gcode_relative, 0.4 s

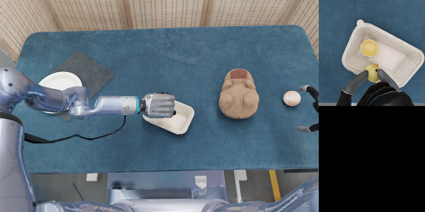R 305 -406 231, 42 45 -79, 89 -5 45, 102, tips -9 66 143, -14 158 146, -23 84 87, -35 87 69, -52 89 61. L 374 16 90, -2 0 -100, 3 -100 0, 14, tips 23 102 106, 50 119 133, 41 86 80, 48 89 59, 62 90 47. Camera 12 7 844, 45 2 -89, 0 -100 -2

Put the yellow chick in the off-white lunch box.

T2 G91 G1 X-1.1 Y-3.7 Z-39.5 A-0.1 B-0.2 C-1.0 S0.0
